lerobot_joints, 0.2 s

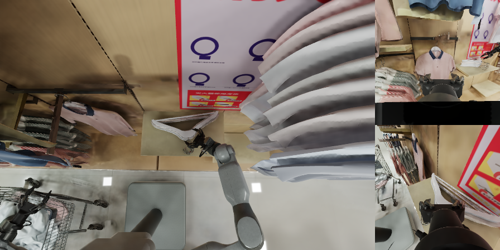R joints 50 25 -106 79 74 -6 -41, 606 -298 146, 43 60 -68, 83 -56 4, 88. L joints 92 -69 -103 -117 -22 31 76, 296 466 248, 90 -33 -28, -35 -94 1, 89. Camera 374 -290 1250, 26 0 -97, 0 -100 0
{"right_j1.pos": 50.0, "right_j2.pos": 24.6, "right_j3.pos": -106.4, "right_j4.pos": 79.0, "right_j5.pos": 73.7, "right_j6.pos": -5.9, "right_j7.pos": -41.3, "right_grip.pos": 99, "left_j1.pos": 92.4, "left_j2.pos": -69.2, "left_j3.pos": -102.8, "left_j4.pos": -116.8, "left_j5.pos": -22.3, "left_j6.pos": 31.5, "left_j7.pos": 76.0, "left_grip.pos": 100}

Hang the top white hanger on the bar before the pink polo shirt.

{"right_j1.pos": 45.4, "right_j2.pos": 30.5, "right_j3.pos": -106.3, "right_j4.pos": 69.2, "right_j5.pos": 73.1, "right_j6.pos": 1.8, "right_j7.pos": -51.0, "right_grip.pos": 88, "left_j1.pos": 92.4, "left_j2.pos": -69.2, "left_j3.pos": -102.8, "left_j4.pos": -116.8, "left_j5.pos": -22.3, "left_j6.pos": 31.5, "left_j7.pos": 76.0, "left_grip.pos": 100}
